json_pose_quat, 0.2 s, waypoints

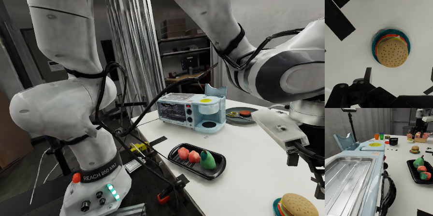R 429 -345 137, 0 -1 -100, 64 77 -1, 88. Camera 56 -424 466, 39 86 -33, 87 -46 -17
{"arm": {"position": [0.429, -0.345, 0.137], "rotation": [0.003, 0.340, 0.940, -0.007], "gripper": 0.088}}

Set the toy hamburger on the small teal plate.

{"arm": {"position": [0.427, -0.344, 0.136], "rotation": [0.000, 0.329, 0.944, -0.001]}}
